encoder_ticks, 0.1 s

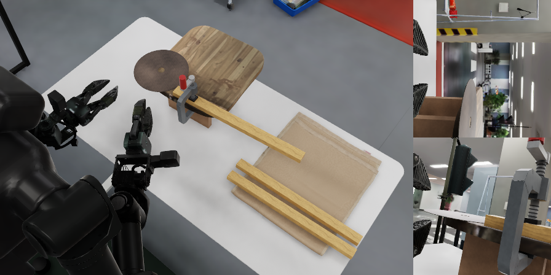R joints 6 -26 45 -115 -90 -15 1, 425 46 216, 82 57 2, 12 -14 -98, 38. L joints 1 53 -53 -104 27 -33 50, 442 226 159, 100 -2 0, -2 -100 1, 37. Camera -68 -611 1270, 41 35 -84, 64 -77 -1
2112,1754,2555,744,1029,1877,2056,38,2055,2647,1440,870,2356,1675,2621,37

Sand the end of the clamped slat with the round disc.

2083,1885,2569,852,991,1854,2077,38,2057,2655,1444,876,2360,1666,2620,38
